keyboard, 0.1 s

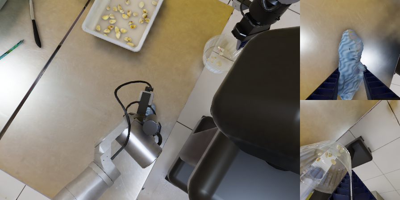R 307 768 339, -15 98 -16, 91 20 37, 5. L -20 833 93, 7 95 32, 97 0 -23, 45. Camera 850, 0 98 19, 100 0 0

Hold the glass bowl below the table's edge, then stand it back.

R> a11 w4 x5 L> x3
